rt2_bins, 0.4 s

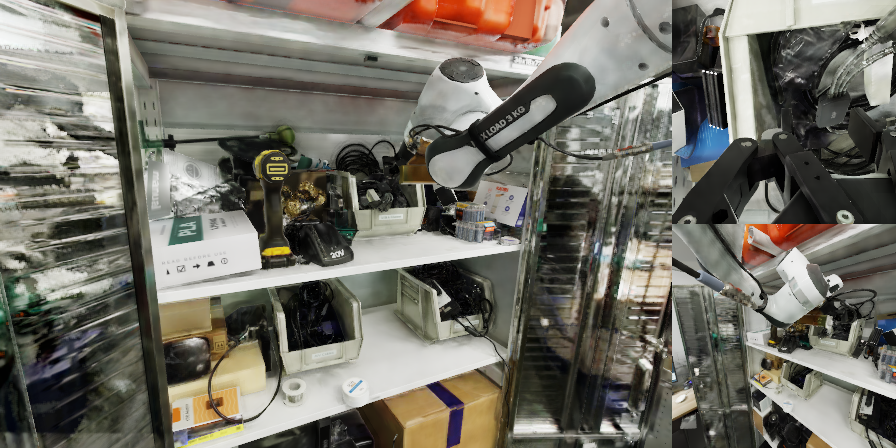R 825 -86 474, 76 -28 -59, 34 94 0, 46. Camera 158 451 541, 86 -46 -21, -47 -88 1

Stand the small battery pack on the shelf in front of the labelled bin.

0 95 107 110 134 142 84 122
